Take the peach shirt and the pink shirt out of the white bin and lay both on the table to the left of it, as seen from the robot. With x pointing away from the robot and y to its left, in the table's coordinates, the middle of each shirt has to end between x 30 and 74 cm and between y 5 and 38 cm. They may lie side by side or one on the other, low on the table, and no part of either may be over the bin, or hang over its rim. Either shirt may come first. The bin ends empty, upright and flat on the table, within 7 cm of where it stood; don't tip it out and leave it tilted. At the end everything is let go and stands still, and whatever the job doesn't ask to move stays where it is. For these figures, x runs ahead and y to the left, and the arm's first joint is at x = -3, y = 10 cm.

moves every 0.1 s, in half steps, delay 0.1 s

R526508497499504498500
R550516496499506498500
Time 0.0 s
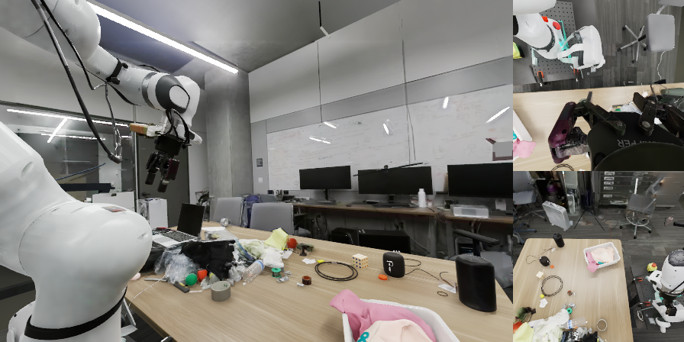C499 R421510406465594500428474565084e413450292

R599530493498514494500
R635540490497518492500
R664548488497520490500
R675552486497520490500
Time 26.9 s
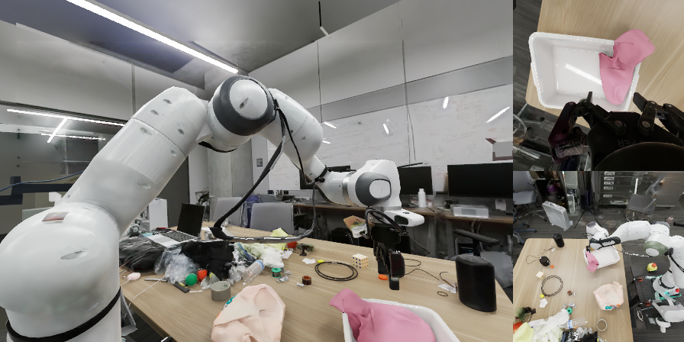C499 R590583397500600499525501597084e488472356

R496498501
R496498501
R496498501
R496498501
R496498501
R496498501
R496498501
R496498498
R496498498
R496498498
R497522500
R497546500
R500574503
R508596507
R515602509
R517608509
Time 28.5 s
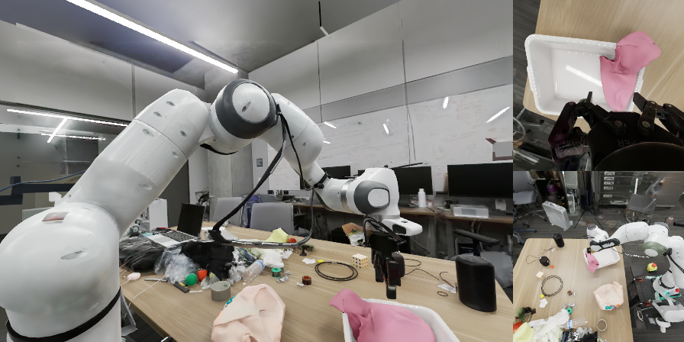C499 R588591397498600499525502597084e489474357

R520608509
R520596509
R523586510
R525576509
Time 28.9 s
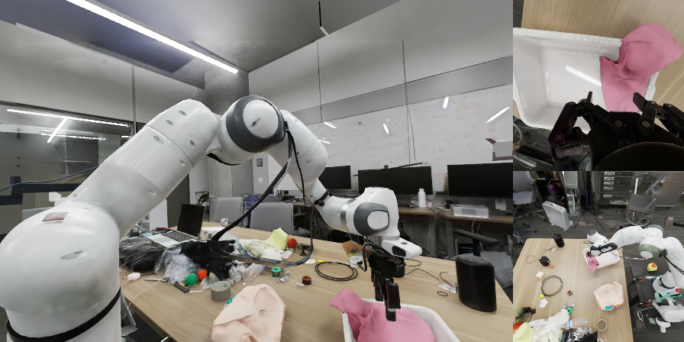C499 R587604397498600498525502597084e493480360

R527572509
R527572509503500495500
R527572509503500495500
R527558509
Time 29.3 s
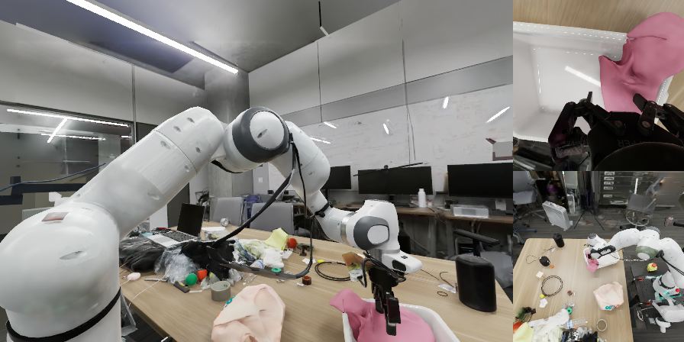C499 R587613397498600498526502597084e495484361

R526554507
R525552509
R523556507
R521560504
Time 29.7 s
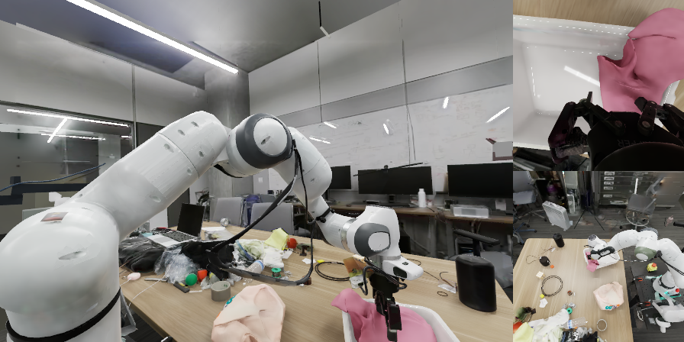C499 R588617397499600499526501596084e496487362

R520562502
R518564501
R518566501
R517570499
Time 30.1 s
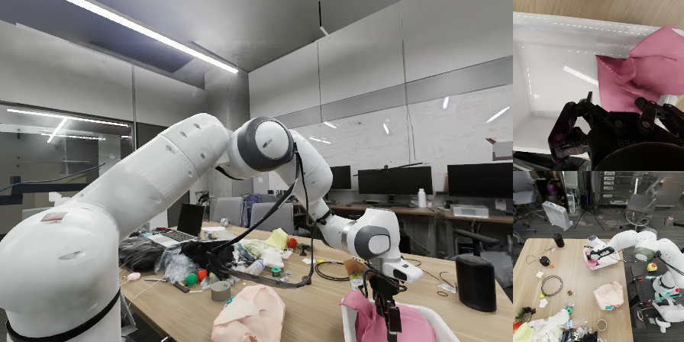C499 R588618398499600500526501596084e497488362

R519570498
R519570498500498497460
R516570498500498497460
R515570496500498497460
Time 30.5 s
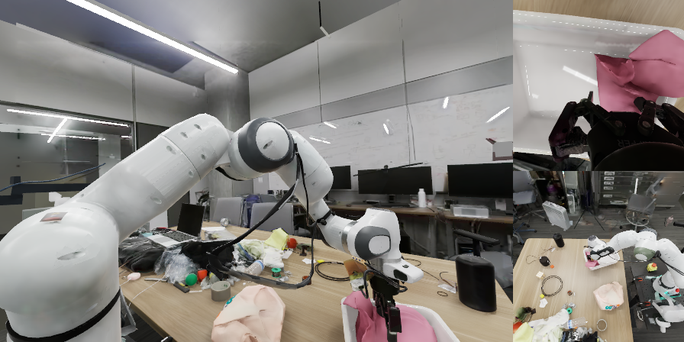C499 R589618399499600500526500597077e497488362

R511576488499498498460e521554507
R512578486497498500460
R508580481497498500460e521554507
R507582479496498501460
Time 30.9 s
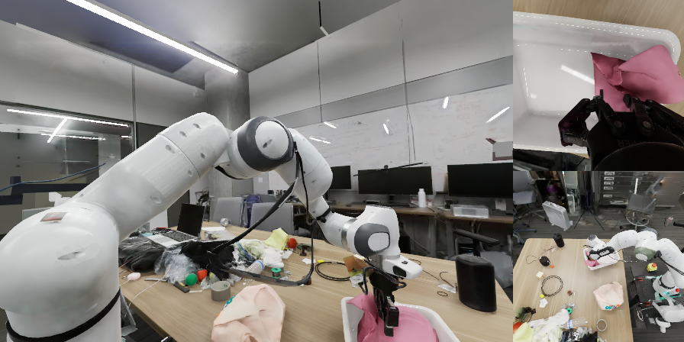C499 R589616401500600502526498596038e496488362

R503584472494498499467
R504586469493498501477
R502586468493498501484
R502586468493498501486
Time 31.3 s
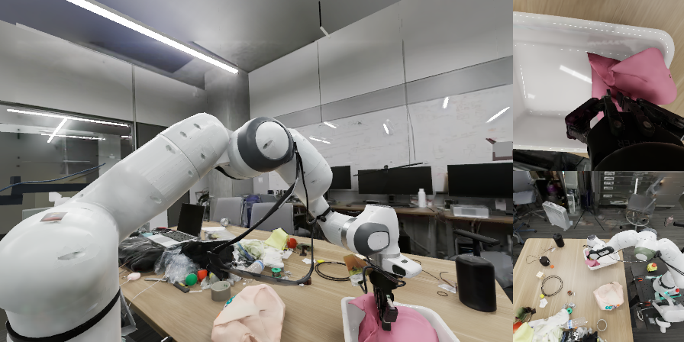C499 R590616402500600503526497596014e496488362

R502586468493498501486
R502586468493498501486
R502586468493498501490
R502586468493498501490
R502586468493498501490
R502586468493498501490
R502586468493498501490
R502586468493498501490
R502586468493498501490
R502586468493498501490
R502586468493498501490
R502586468493498501490
R502586468493498501490
R502586468493498501490
R502562468493498501490
R502540468493498501490
R502514468493498501490
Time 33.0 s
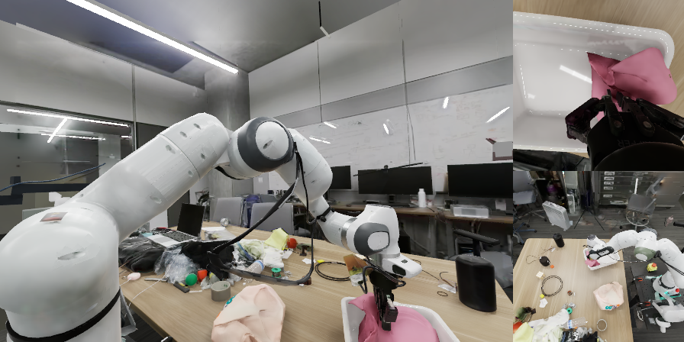C499 R590616402500600503526497596013e496488362

R501488469493498501490
R499460470493498501490
R496436472493498501490
R493404478493496501490
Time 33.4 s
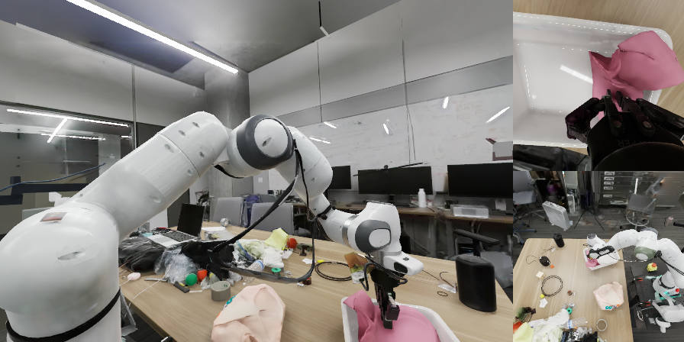C499 R591613401500600502527498596013e496486361

R488380484494496499490
R484360487494496499490
R482352486493496498490
R480350485493496498490
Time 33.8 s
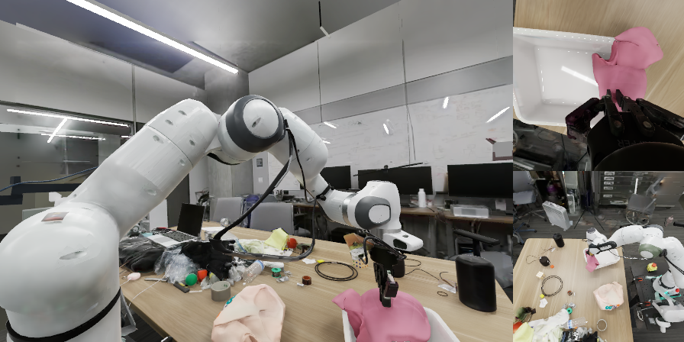C499 R590595401499600503527497596013e491477359

R481352482493498498490
R481356482493498498490
R484358482490500497490
R486364483490500497490
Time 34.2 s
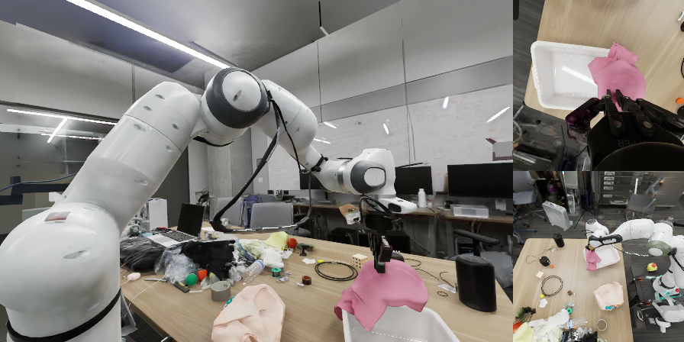C499 R587572401499600504525497597013e484467355

R492366486492502496490
R500386487492502496490
R506406488491504495490
R510446487491504495490
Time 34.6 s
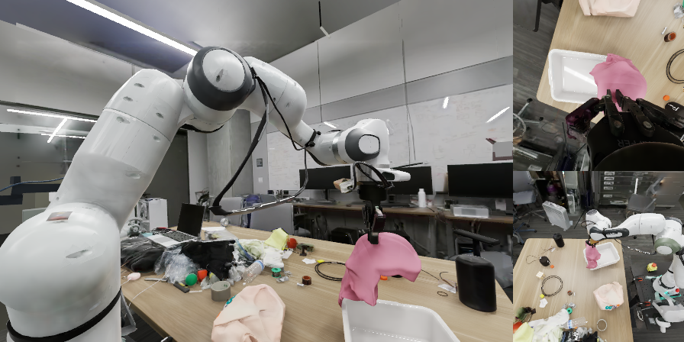C499 R584552401498600504524497597013e478460352

R514478489491504495490
R517498489492504496490
R517504489490504497490
R518504491491504495490
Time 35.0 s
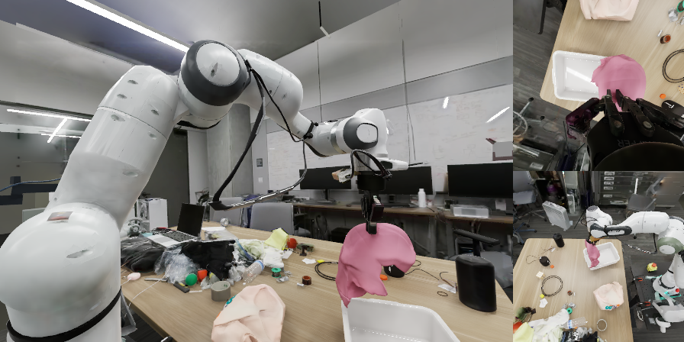C499 R583546401498600504524497597012e477459351

R518504494492502496490
R516504500495502497490
R512504503
R508502501
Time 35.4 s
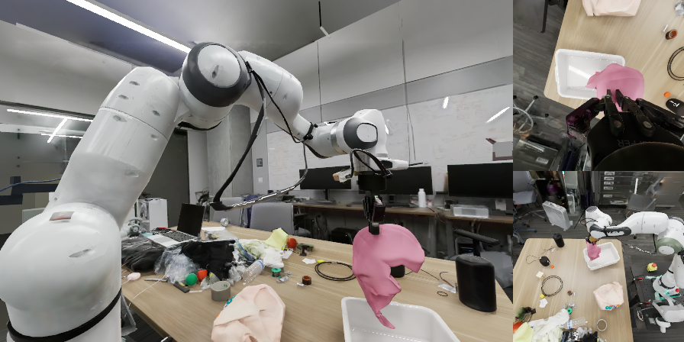C499 R585547400500600500525500597012e477459352

R506500501
hold
hold
hold
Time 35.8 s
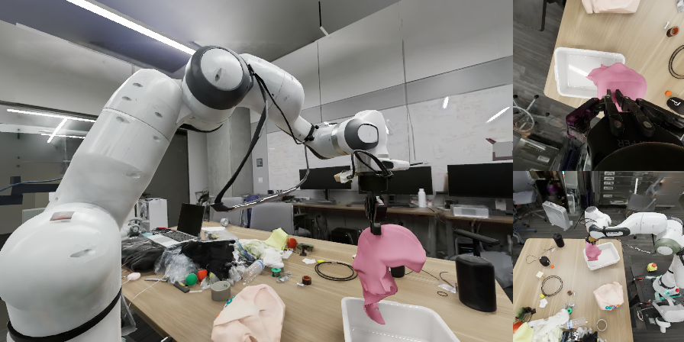C499 R586547400500600499526500597012e478460352

hold
hold
hold
hold
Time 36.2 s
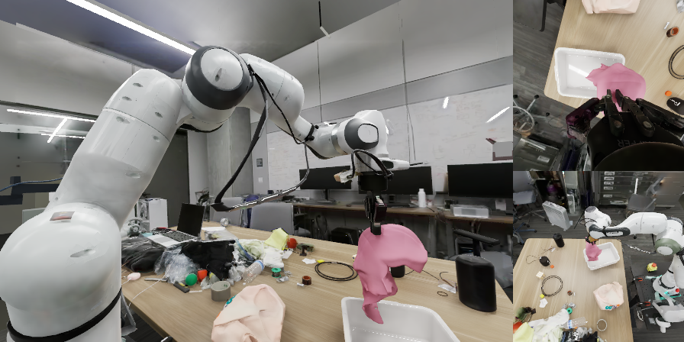C499 R586547400500600499526501597012e478460352

hold
hold
hold
hold
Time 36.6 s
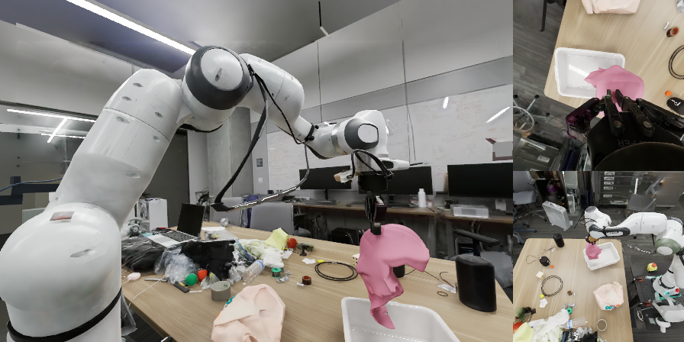C499 R586547400500600499526501597012e478460352

hold
hold
hold
hold
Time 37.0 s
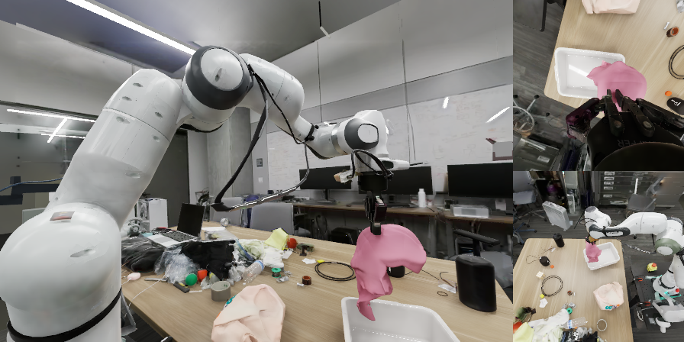C499 R586547400500600499526501597012e478460352

hold
hold
hold
hold
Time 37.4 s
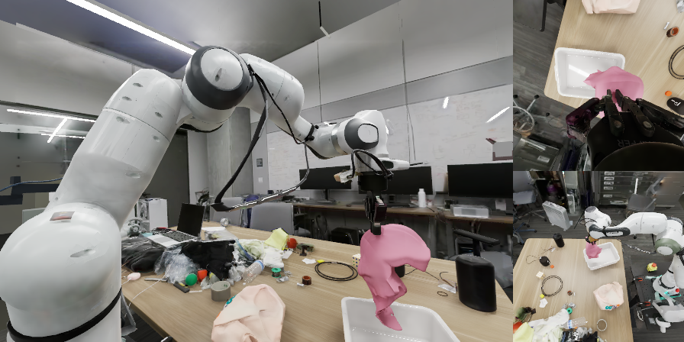C499 R586547400500600499526501597012e478460352

hold
hold
hold
hold
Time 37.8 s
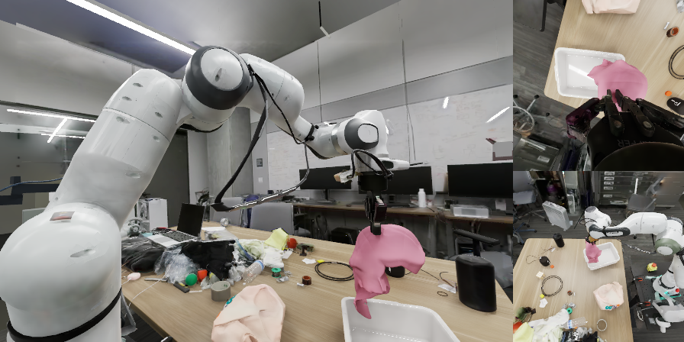C499 R586547400500600499526501597012e478460352

hold
hold
hold
R479486512
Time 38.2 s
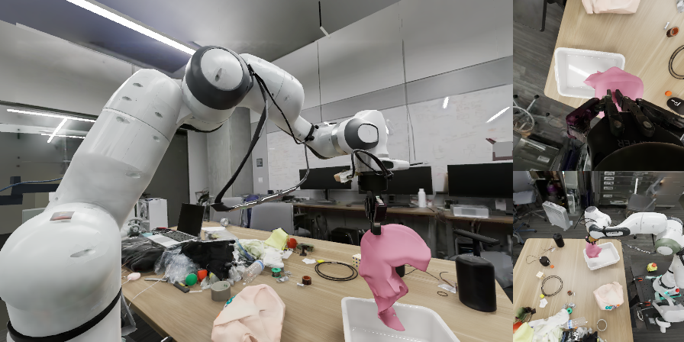C499 R586547400500600499526501597012e478460352

R460472524501502502490
R427458550500506500490
R401448571500508500490
R380456590499510498490
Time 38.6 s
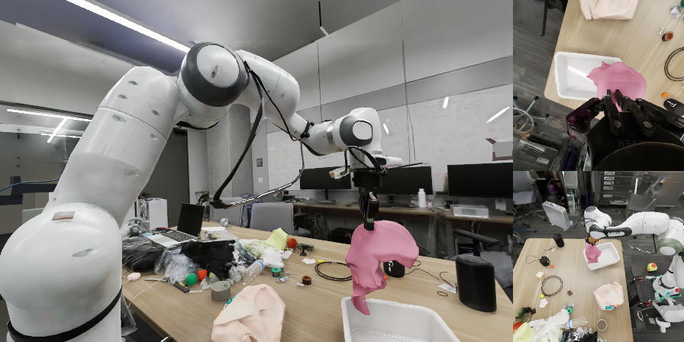C499 R581543404499600500526500597012e475458352

R369468596499510498490
R365484597496512498490
R368496594496512498490
R374504595496512498490
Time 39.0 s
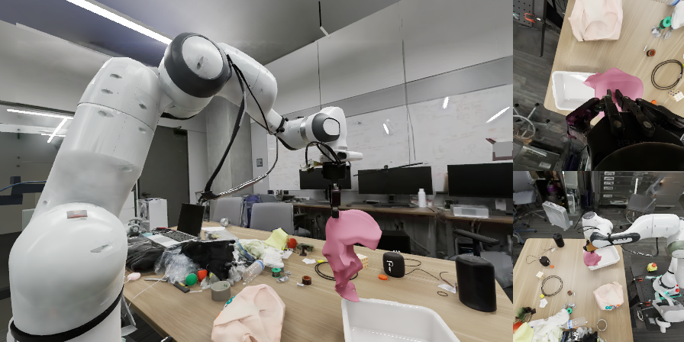C499 R561538421499600501530499595011e466453352

R378506597498512497490
R383506597498514494490
R385504599498514494490
R387506602499514493490
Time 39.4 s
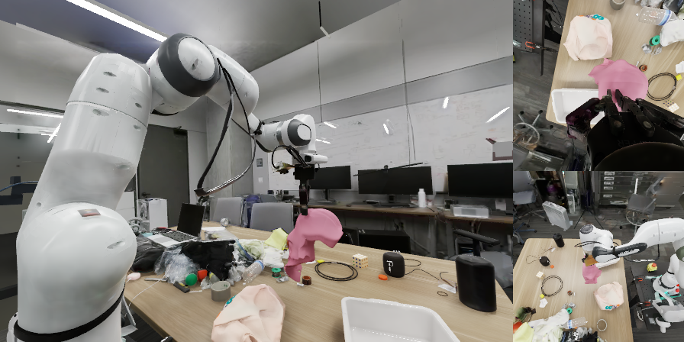C499 R540538437497600500534501594011e459451354

R388506604499512493490
R391520604501512494490
R394530604501514494490
R407560599501514494490
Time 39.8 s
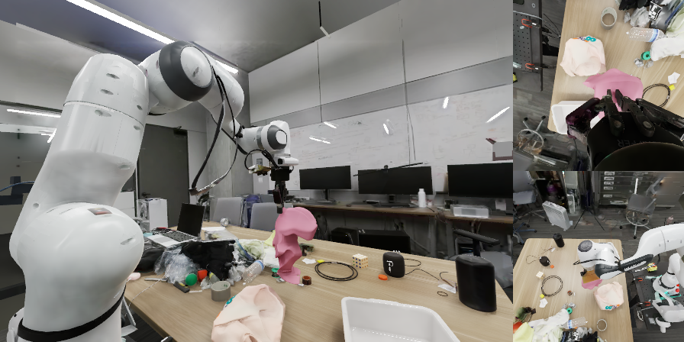C499 R520538453497600499538502592011e455450357

R419586595501512494490
R447620575501510494490
R471642556501508494490
R496656534501506494490
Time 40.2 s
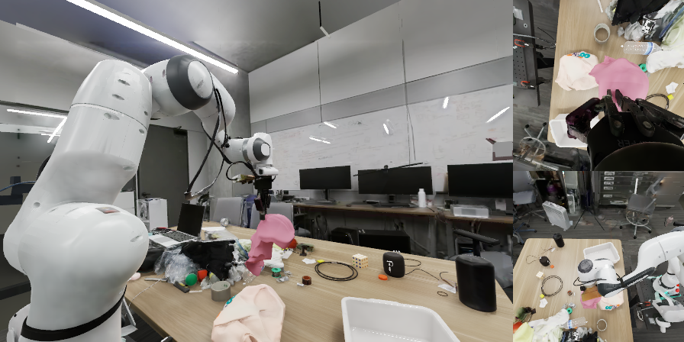C499 R505549465498600500542501591011e453452362

R511662520501504494490
R517654512501504494490
R520648509
R523628507
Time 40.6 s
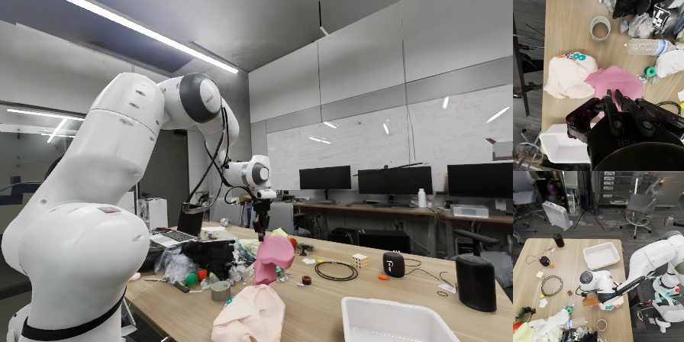C499 R503572467498600499543501590011e456458369

R528616503
R531606501
R534602498
R536600497
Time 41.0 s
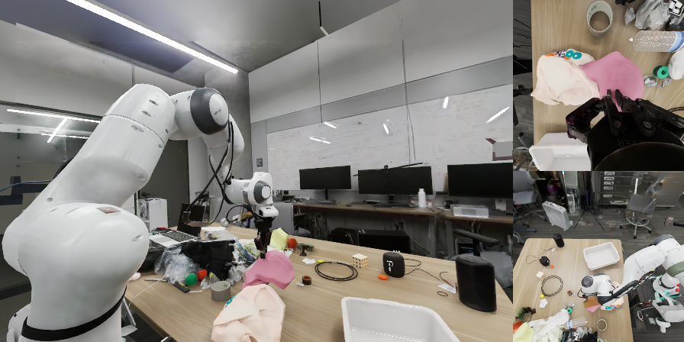C499 R505588466498600499544501590011e459463375

R536602497
R538604496
R536606494
R538606496
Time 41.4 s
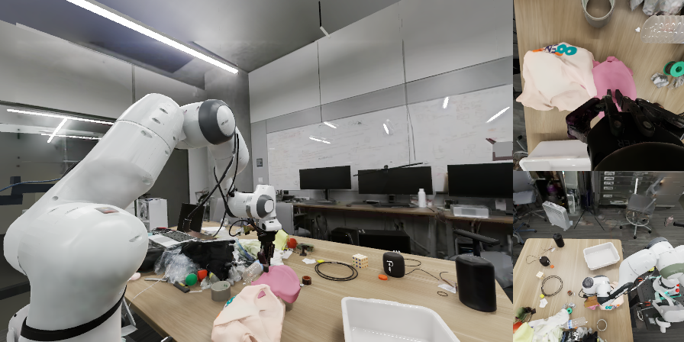C499 R508602464498600499545501589011e463469379

R538606496
R536594500
R535584503
R530560509500496497540
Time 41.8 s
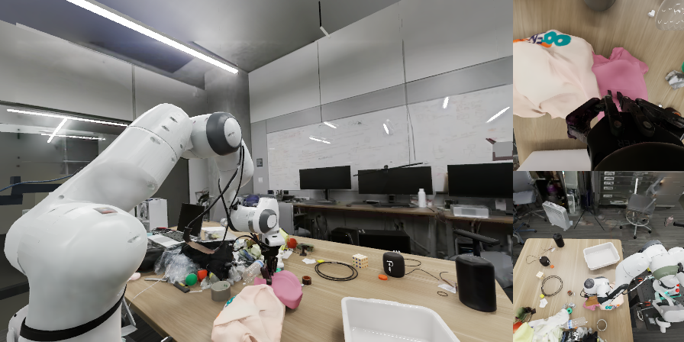C499 R510614462499600499546501589011e466475382

R519552508500496497540
R513550507500496497540
R514538512500496497538
R516524513502496496528
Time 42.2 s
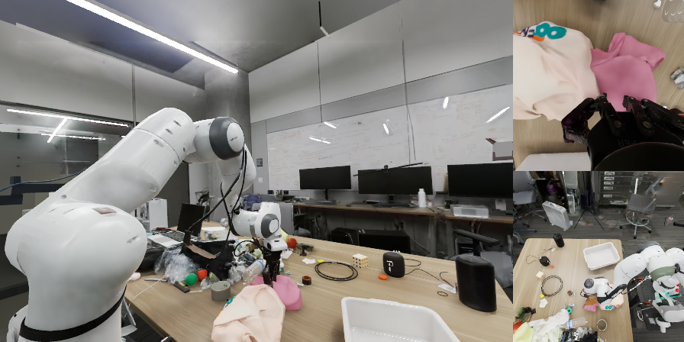C499 R512618461499600499546502589035e467477384

R517518515502496496520
R514514512500496497510
R511512507
R508508504
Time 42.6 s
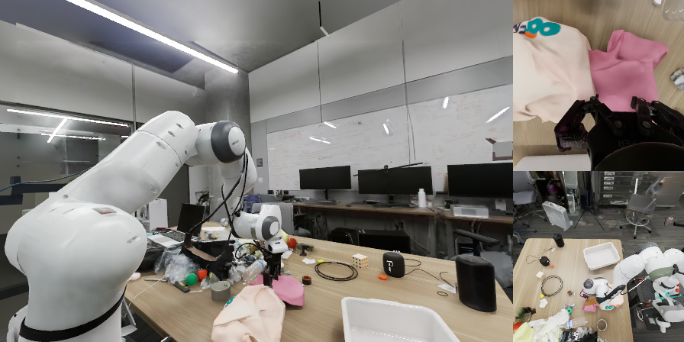C499 R513620463499600500544500590059e468479385

R504504499
hold
R499496498
R497496500
